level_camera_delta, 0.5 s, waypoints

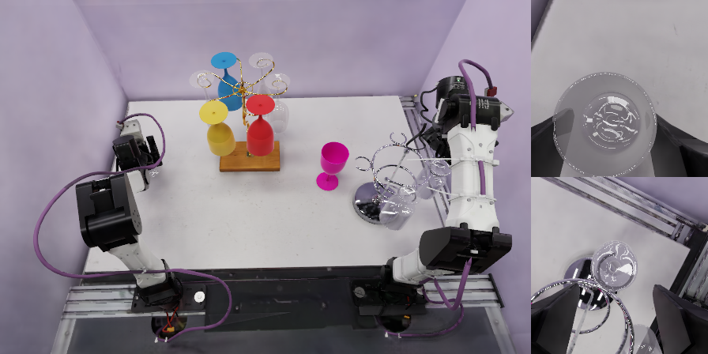R 437 653 469, 59 77 25, 42 -3 -91, 71. L -423 869 633, -27 48 83, 95 1 30, 69. Camera 954, -2 84 53, 100 2 0

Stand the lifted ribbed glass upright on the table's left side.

R504518506501500500501 L501499500500500499522
